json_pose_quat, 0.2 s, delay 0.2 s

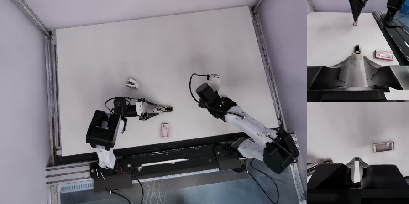R 264 -178 77, 52 -7 -85, -24 -97 -7, 11. L 252 56 47, 0 -100 -10, -100 -1 2, 37. Camera 61 96 1163, 20 -3 -98, -14 -99 0
{"right": {"position": [0.264, -0.178, 0.077], "rotation": [0.002, -0.953, 0.128, -0.273], "gripper": 0.011}, "left": {"position": [0.252, 0.056, 0.047], "rotation": [0.479, 0.530, -0.518, 0.471], "gripper": 0.037}}

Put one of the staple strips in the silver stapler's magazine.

{"right": {"position": [0.258, -0.110, 0.085], "rotation": [0.054, -0.968, 0.099, -0.225], "gripper": 0.004}, "left": {"gripper": 0.038}}
